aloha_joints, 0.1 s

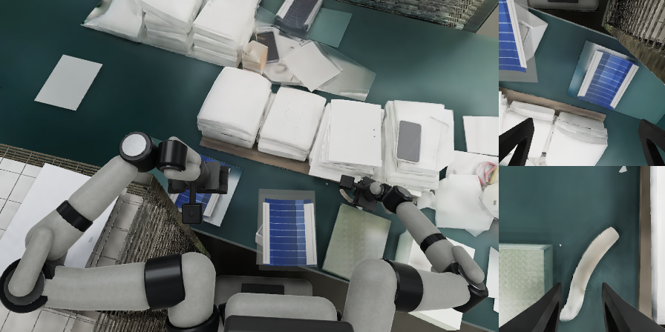R joints -18 61 -39 -97 -1 22 -52, 412 -288 27, 7 28 -96, 96 -28 -1, 34. L joints -33 92 -8 -141 10 -51 -91, 304 184 389, 1 -4 -100, -3 100 -4, 89. Camera 25 52 1212, 38 2 -92, 5 -100 0
[-0.567, 1.598, -0.135, -2.456, 0.177, -0.890, -1.590, 0.99, -0.322, 1.066, -0.672, -1.687, -0.019, 0.378, -0.902, 0.37]

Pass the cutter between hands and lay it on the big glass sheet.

[-0.567, 1.598, -0.135, -2.456, 0.177, -0.890, -1.590, 0.99, -0.317, 1.065, -0.666, -1.682, -0.022, 0.364, -0.894, 0.39]
